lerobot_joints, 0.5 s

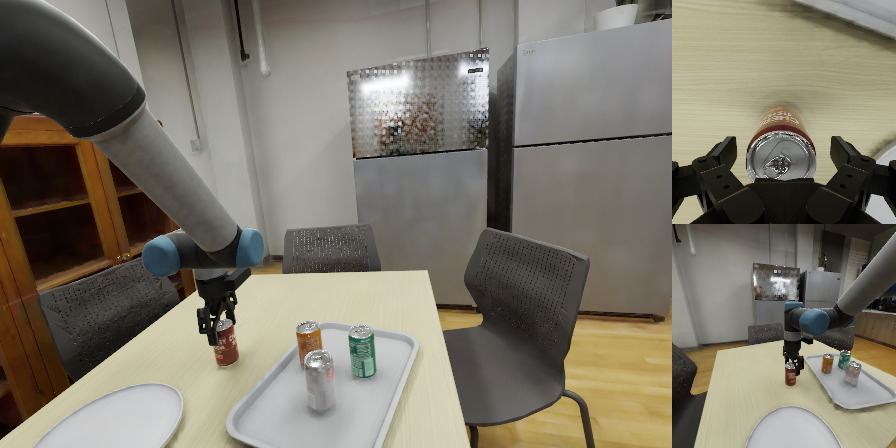R joints -175 -54 103 -140 -90 86, 592 182 86, 0 0 -100, -99 -15 0, 85. Camera -14 -339 507, 92 30 -23, 29 -95 -10
{"j1.pos": -175.4, "j2.pos": -53.6, "j3.pos": 103.5, "j4.pos": -139.5, "j5.pos": -90.0, "j6.pos": 86.0, "grip.pos": 100}

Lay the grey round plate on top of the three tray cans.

{"j1.pos": -173.2, "j2.pos": -63.0, "j3.pos": 100.3, "j4.pos": -124.3, "j5.pos": -90.0, "j6.pos": 87.8, "grip.pos": 83}
